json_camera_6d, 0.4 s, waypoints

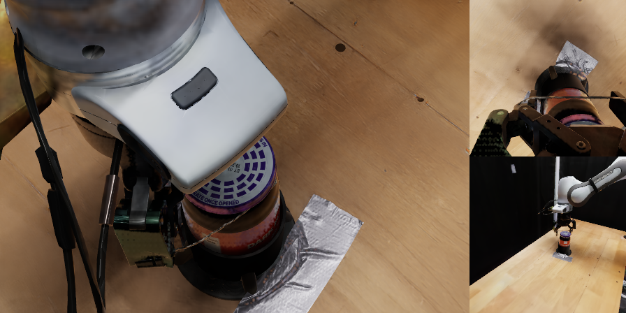R -42 21 517, 7 44 90, 5 -90 44, 87. Camera 572, 0 -45 -89
{"arm": {"position": [-0.042, 0.021, 0.517], "rotation": [-0.996, -0.018, 0.087, 0.055, -0.898, 0.437], "gripper": 0.087}}

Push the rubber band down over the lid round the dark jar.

{"arm": {"position": [-0.057, 0.032, 0.538], "rotation": [-0.982, 0.030, 0.189, 0.059, -0.892, 0.448], "gripper": 0.088}}
